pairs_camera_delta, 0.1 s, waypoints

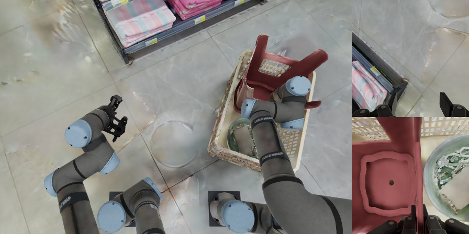R 474 -63 1016, 10 16 98, -34 93 -12, 11. L -259 -48 879, 10 -33 94, -49 81 34, 66. Camera 1271, 0 -29 -96

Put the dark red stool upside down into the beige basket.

R: position x=-1 y=+9 z=+23 rotation rx=-0.1 ry=+0.2 rz=-0.1 grip=-11 | L: position x=+0 y=+0 z=+0 rotation rx=-0.3 ry=+0.4 rz=+0.3 grip=+1
